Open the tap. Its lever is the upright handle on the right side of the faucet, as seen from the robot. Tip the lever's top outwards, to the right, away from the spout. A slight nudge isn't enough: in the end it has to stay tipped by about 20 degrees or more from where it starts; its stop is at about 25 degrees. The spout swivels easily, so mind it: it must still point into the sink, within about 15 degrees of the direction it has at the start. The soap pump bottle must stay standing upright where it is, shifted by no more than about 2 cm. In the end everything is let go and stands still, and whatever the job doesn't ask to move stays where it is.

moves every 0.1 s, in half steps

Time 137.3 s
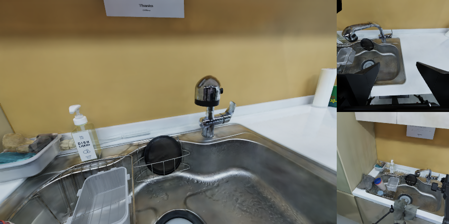C518 R591501284485566574598499521086

R498500506
R493498527503500502500
R489496555508500503500
R482496582512498504500
R477500603514498505500
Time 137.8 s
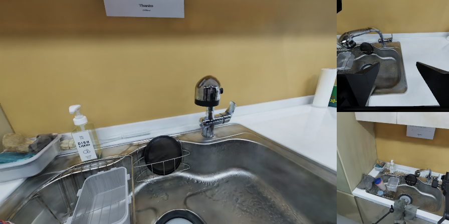C518 R589501294484562576598499521086

R474506623517498504500
R470516635518498505500
R470526642520498506500
R471538645520498506500
R473550642523498506500
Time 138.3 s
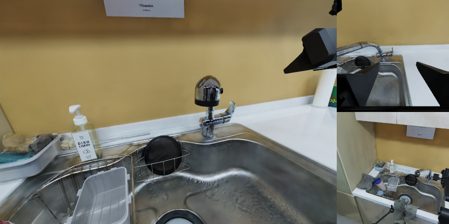C518 R582509331479548585597500523086

R473560634523498506500
R477570622523498506500
R481576608521498505500
R485578592519498504500
R487576576518496505500
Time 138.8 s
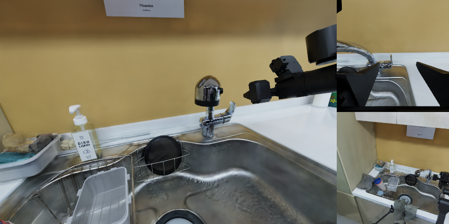C518 R577529359476532592597500525086

R491570559517498504500
R495560543512498504500
R497542529511498502500
R499524516506500502500
R500506507
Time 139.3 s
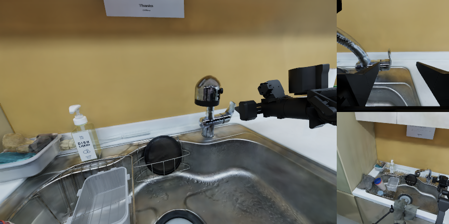C518 R576541367474523594596500526086

hold
hold
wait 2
R499500512
R496498524
R497500525
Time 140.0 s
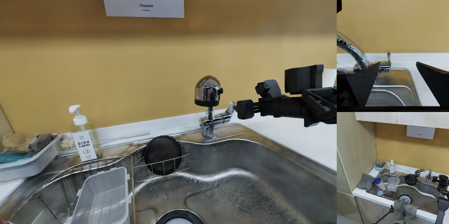C518 R575541369474523594596500526086

R500502524
R503502527
R504502519
R506502519
R507504522
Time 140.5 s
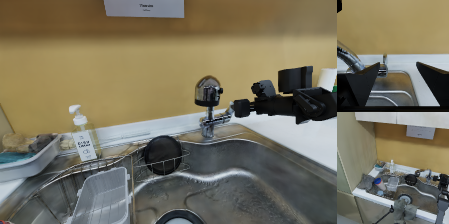C518 R576542375475523594597500526086

R506502519
R511504515
R517506514
R515504510
R517504507
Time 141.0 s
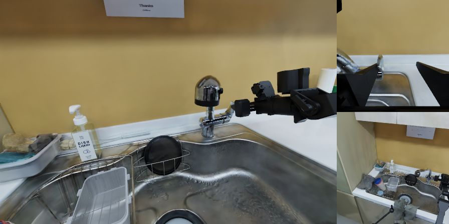C518 R578543379474523594596501527086

R520506506
R522504508
R520504506
R518504505
R518502505
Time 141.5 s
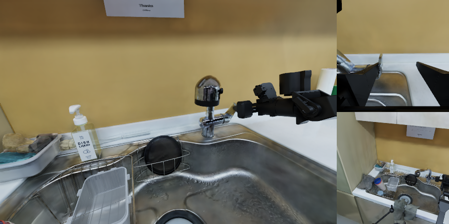C518 R580545380472523593596501528086

R520502506
R521502505
R521500505
R521498505
R519500504
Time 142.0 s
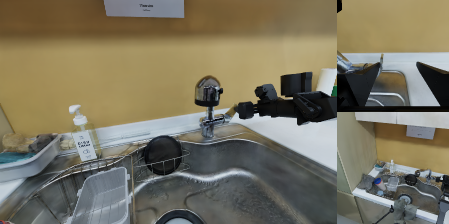C518 R582546380472524593596502529087

R521498505
R521498505
R521500505
R523498506
R524498504
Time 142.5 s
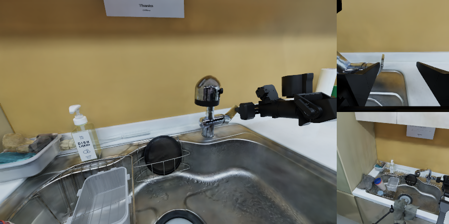C518 R583547381471524593596502529087

R524498504
R527500507
R527500507
R524498504
R524498504
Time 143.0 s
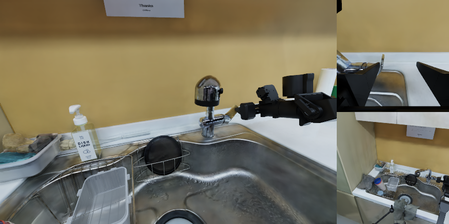C518 R583547381469523592595502531087

R524498504501506498500
R524498504501506498500
R524498504
R524498504501506498500
R524498504501506498500
R524498504
R515490496500506500500
R504482488500506500500
R506472470
